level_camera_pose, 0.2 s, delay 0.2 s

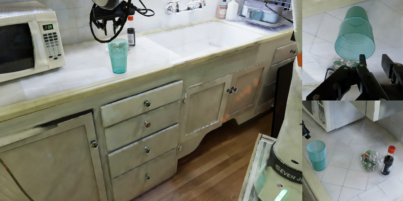R -165 282 913, -9 90 44, -96 4 -29, 32. Camera 484, 0 56 83, 100 0 0
R459571478491590544404504471032

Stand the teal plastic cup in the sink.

R457575480490588547404505471032
